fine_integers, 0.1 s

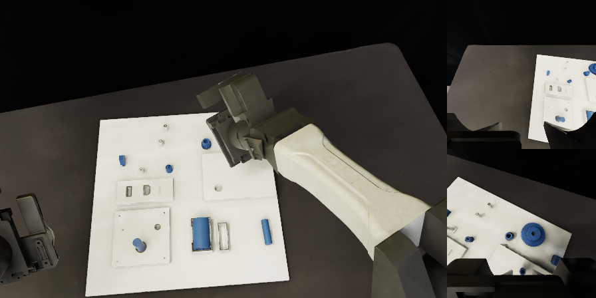R 469 -109 70, 55 17 -82, 32 -95 2, 35. L 336 252 210, 71 1 -70, -1 -100 -2, 74. Camera 146 -1 754, 44 -11 -89, -25 -97 -1
46876,-10950,6954,-28856,-4794,-9079,3471,33640,25207,21008,-28849,182,-12086,7400

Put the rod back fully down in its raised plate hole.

46265,-10464,11132,-28826,-4799,-9189,3429,33612,25206,20998,-28860,174,-12074,7400
